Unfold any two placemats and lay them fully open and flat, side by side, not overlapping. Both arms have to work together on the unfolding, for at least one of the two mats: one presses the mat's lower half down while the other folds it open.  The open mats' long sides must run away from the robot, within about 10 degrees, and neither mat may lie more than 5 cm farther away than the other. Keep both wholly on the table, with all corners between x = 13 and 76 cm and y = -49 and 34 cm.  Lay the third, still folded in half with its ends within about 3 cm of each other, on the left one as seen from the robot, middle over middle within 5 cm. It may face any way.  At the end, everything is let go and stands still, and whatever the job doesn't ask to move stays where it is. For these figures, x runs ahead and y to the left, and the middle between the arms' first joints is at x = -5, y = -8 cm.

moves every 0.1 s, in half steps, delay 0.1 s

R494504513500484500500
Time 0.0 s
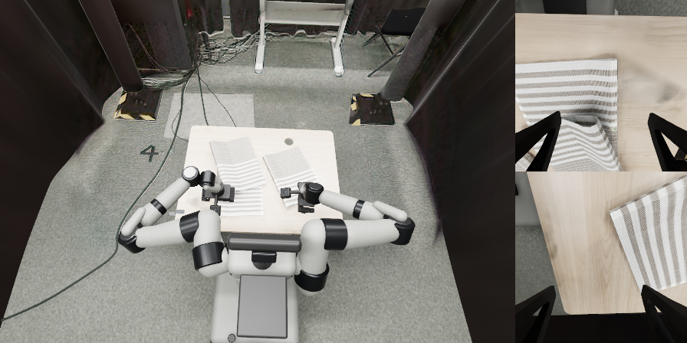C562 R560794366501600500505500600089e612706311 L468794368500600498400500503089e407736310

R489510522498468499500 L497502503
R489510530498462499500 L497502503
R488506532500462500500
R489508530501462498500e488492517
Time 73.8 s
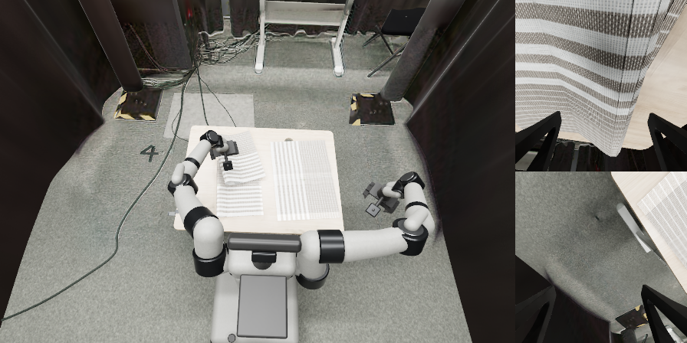C562 R636784362501600500425501566089e610689300 L467808436493597524404500473089e444725351

L503512503
L501510503
L501508503
L501508503
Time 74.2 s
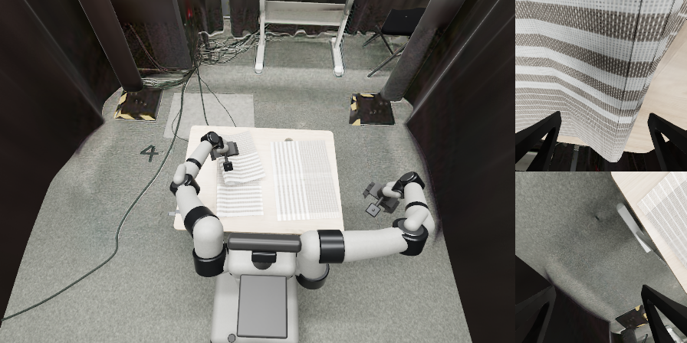C562 R636784362501600500425501566089e610689300 L467811436493597524404500473089e445726352

L501508503500502500500
L501510503
L501508503
L504508501
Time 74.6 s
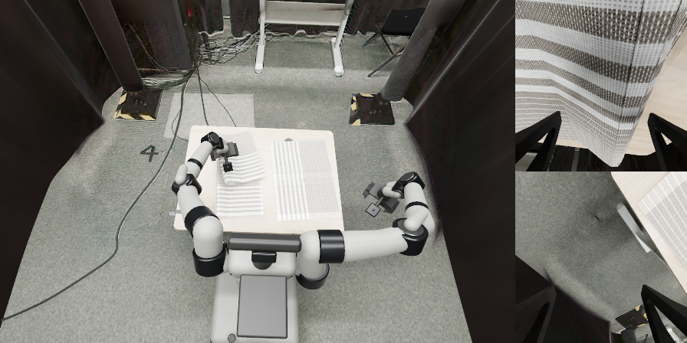C562 R636784362501600500425501566089e610689300 L467813437493597524404500474089e447727352

L502506501
L499506502
L499506502
L502508501
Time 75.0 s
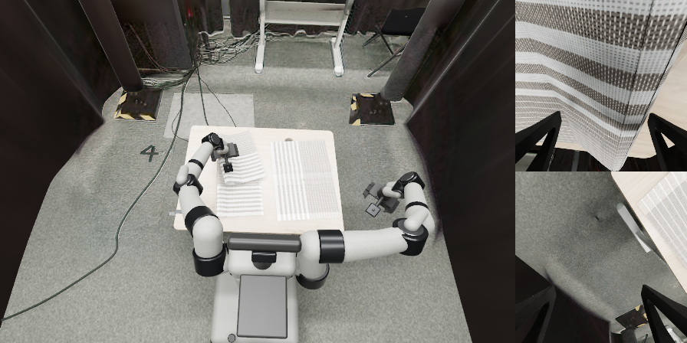C562 R636784362501600500425501566089e610689300 L467814437493597524403500474089e448728352

L502508501
L501504503500498500460
L499500502500498500460
L499498502500500500460
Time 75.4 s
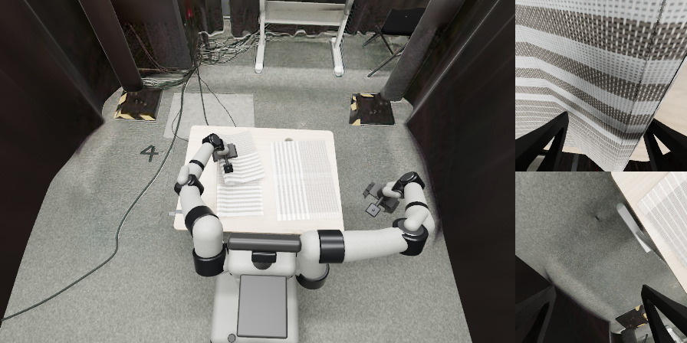C562 R636784362501600500425501566089e610689300 L468816437494597523404500474064e448729353

L501498503500500500460
L499498502500500500462
L502498501500500500478e494506498
L500498500500500500489e492506498
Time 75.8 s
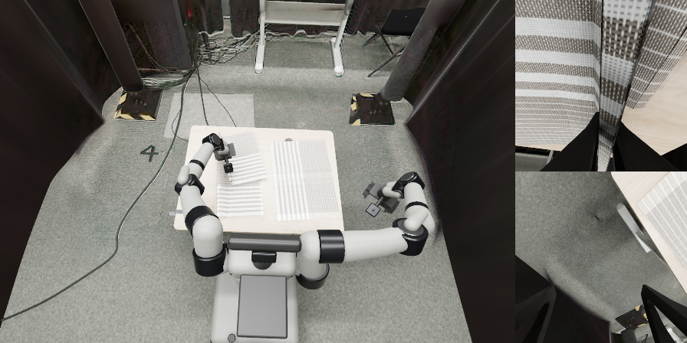C562 R636784362501600500425501566089e610689300 L468815437494597523404500473012e449729353

L496502499500500500489
L494502498500500500489
L494500498
L494500500
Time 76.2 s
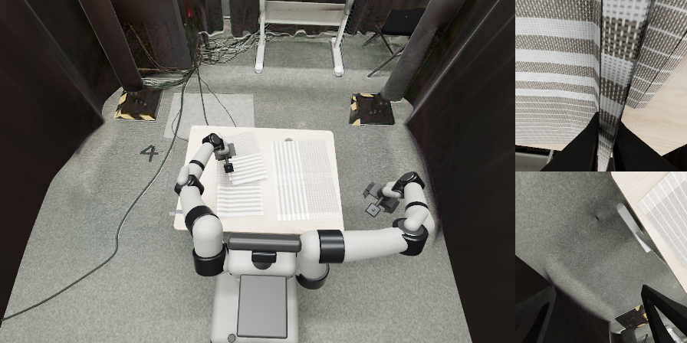C562 R636784362501600500425501566089e610689300 L468815437494597524404501473012e448729353

L498502499
hold
hold
hold
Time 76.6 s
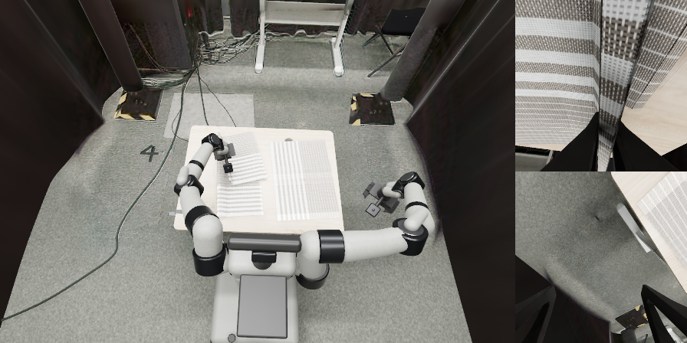C562 R636784362501600500425501566089e610689300 L467815437494597523404500473012e448730352

hold
L502488501
L506476500
L506466502
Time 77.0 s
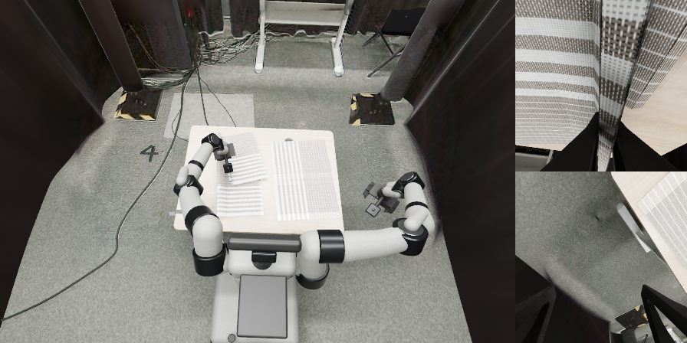C562 R636784362501600500425501566089e610689300 L468815436494597523404501473012e447729352

L505464506
L503460509
L505460506
L507462504
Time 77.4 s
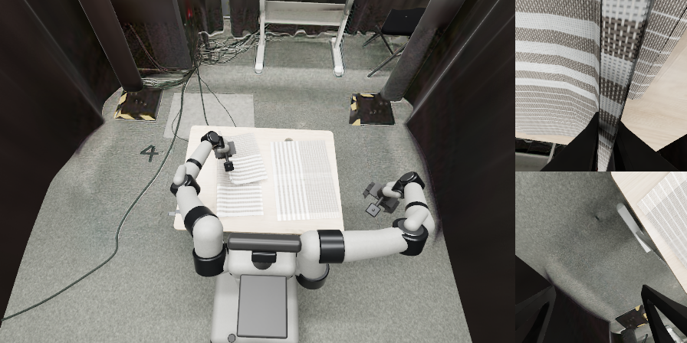C562 R636784362501600500425501566089e610689300 L469810436495597522404501473012e445727352

L505462506
L505462506
L506460506
L504472508
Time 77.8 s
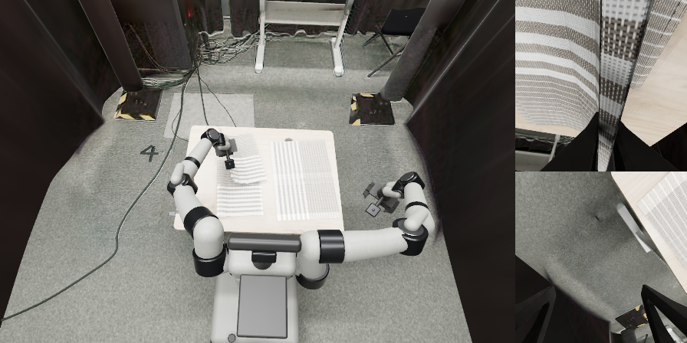C562 R636784362501600500425501566089e610689300 L470804436495597522404501473012e443724351

L505472506
L508470502
L510462503
L509460505
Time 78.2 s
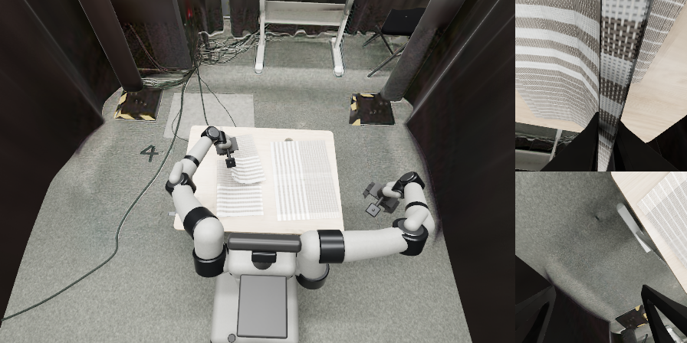C562 R636784362501600500425501566089e610689300 L472800435495597522404501473012e442722351

L509460505
L509462505
L507472504
L507472504
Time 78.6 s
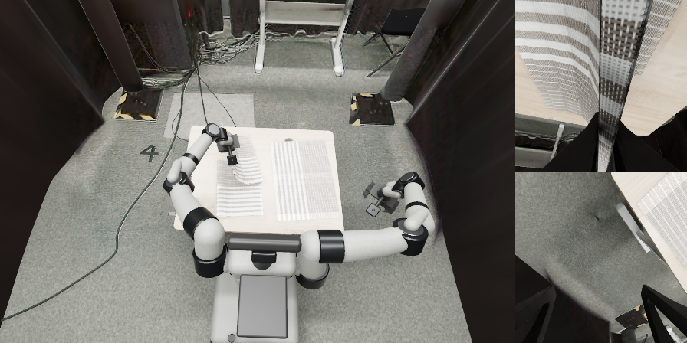C562 R636784362501600500425501566089e610689300 L474794435495597523404501474012e441719350

L508470500
L512462502e492492498
L511460504e494490498
L511464504
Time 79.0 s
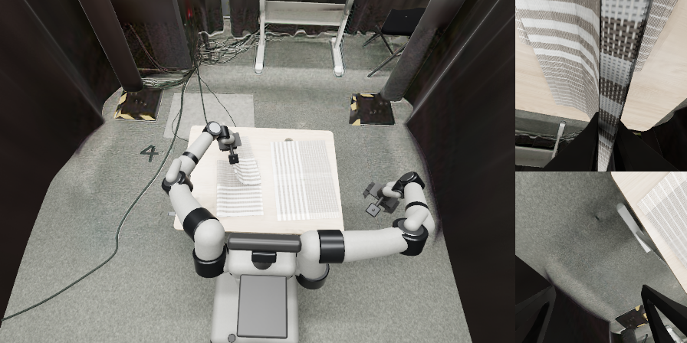C562 R636784362501600500425501566089e610689300 L476790435494597523403500474012e441718350

L510466501
L510470503
L510470501
L511470499
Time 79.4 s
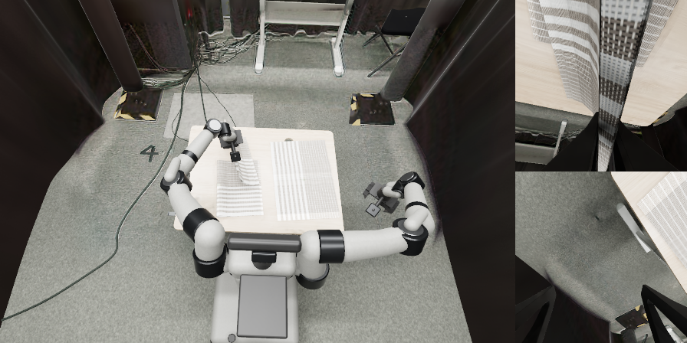C562 R636784362501600500425501566089e610689300 L478785434495597523404501474012e440716350

L515466498
L517462499
L515464498
L513466500
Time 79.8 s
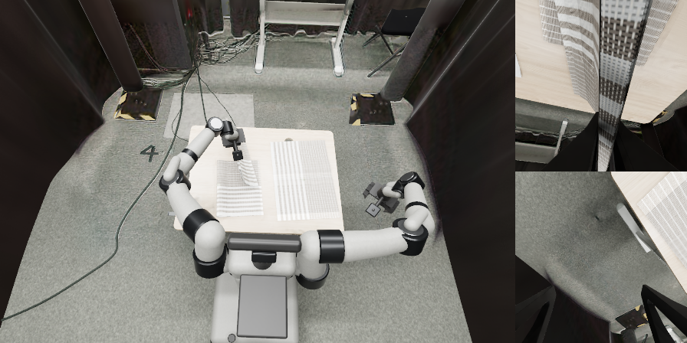C562 R636784362501600500425501566089e610689300 L481780433495597523404501474012e440714349

L508474500
L511474497
L516474495
L521468494502502501490
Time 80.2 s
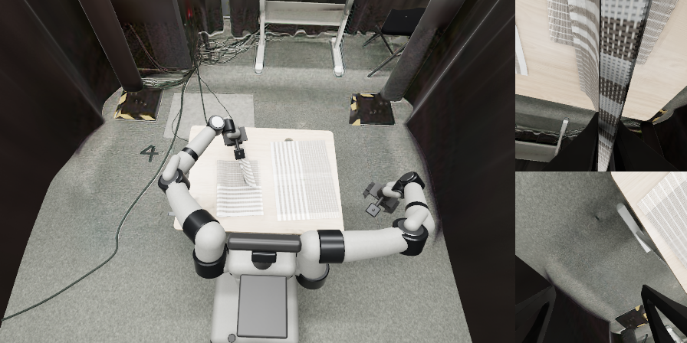C562 R636784362501600500425501566089e610689300 L483776432494597523404501473012e440712349

L520466496
L518468495
L518470495501502503490
L519470493
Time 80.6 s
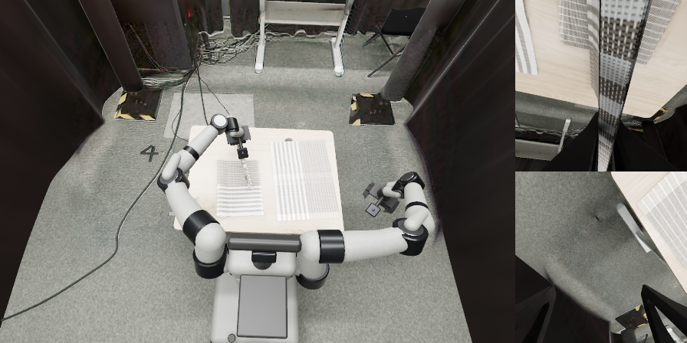C562 R636784362501600500425501566089e610689300 L486772431495597523403501474012e440710349

L514478496
L518478495
L519476493502502501490
L524472491
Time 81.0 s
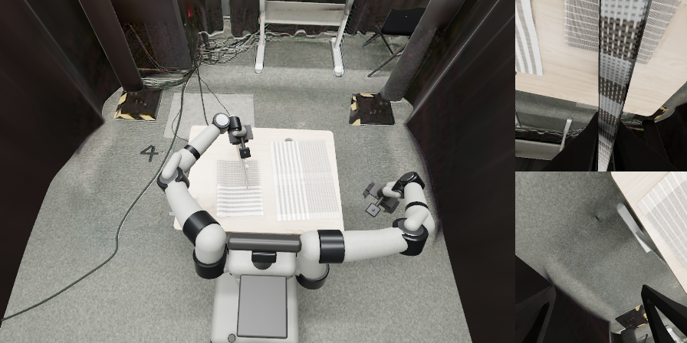C562 R636784362501600500425501566089e610689300 L489769429494597523403500476012e440708349

L521470492
L519472491
L519472491502502501490
L519472491
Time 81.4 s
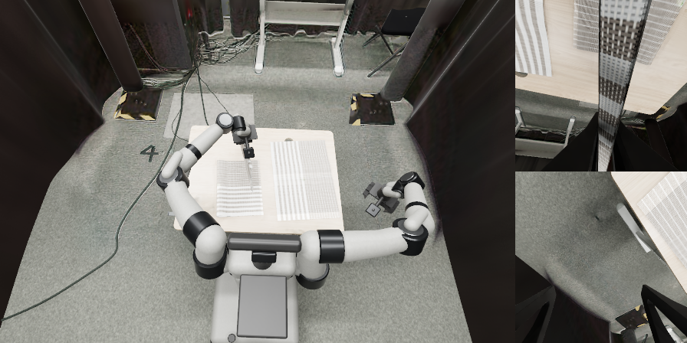C562 R636784362501600500425501566089e610689300 L494765427495597523403500477012e440706349

L512480495
L504488499
L500492500e506484500
L502492501e506484500
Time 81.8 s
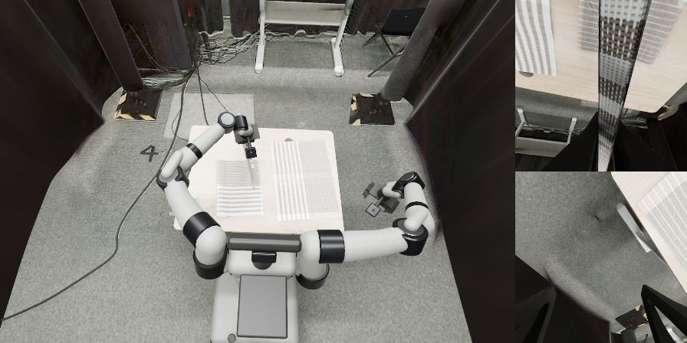C562 R636784362501600500425501566089e610689300 L496763426495597524403500478012e440705348

L505488504
L503492505
L501496503
hold
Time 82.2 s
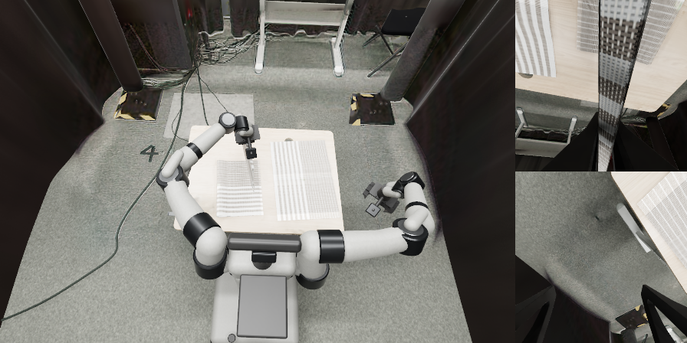C562 R636784362501600500425501566089e610689300 L496762426494597524402499478012e441704348

hold
hold
hold
hold
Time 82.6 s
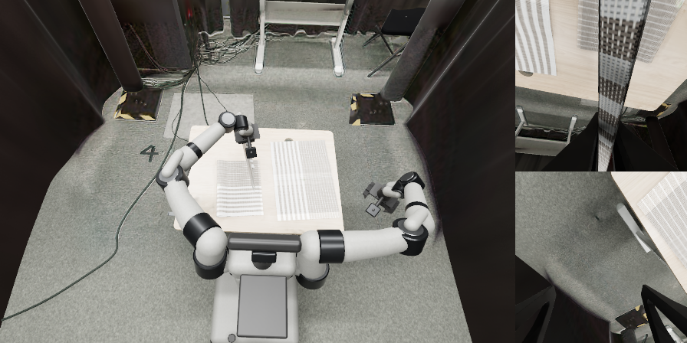C562 R636784362501600500425501566089e610689300 L496761426494597524403500478012e441703348

L512500495500502500490
L524500491
L529500486499504497490
L531500487
L529500488
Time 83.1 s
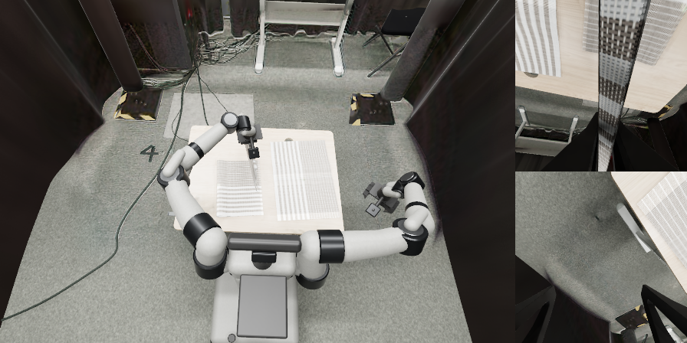C562 R636784362501600500425501566089e610689300 L499761425496597524403501478012e442703349

L529502486500504500490
L530500484
L528500485500504500490e510488501
L529500486e510488501
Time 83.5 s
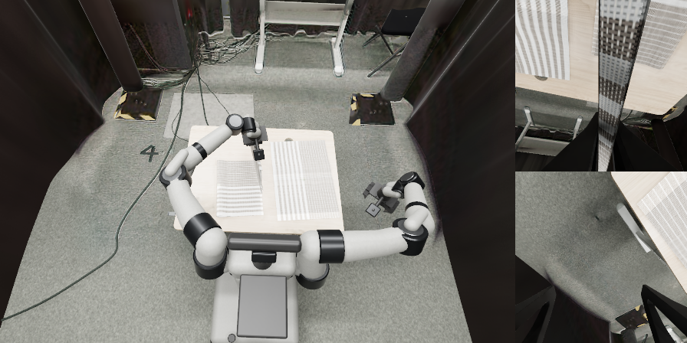C562 R636784362501600500425501566089e610689300 L505761423497597524402502479012e443703349

L531498489501504498490
L529500488
L529500486501504498490
L531500487
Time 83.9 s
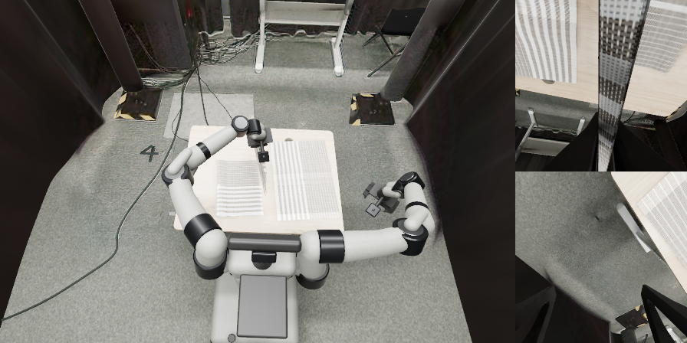C562 R636784362501600500425501566089e610689300 L510761421499597524402503481012e445702350

L529500486501504498490
L529500486
L529500486500504500490
L532502485498504499490
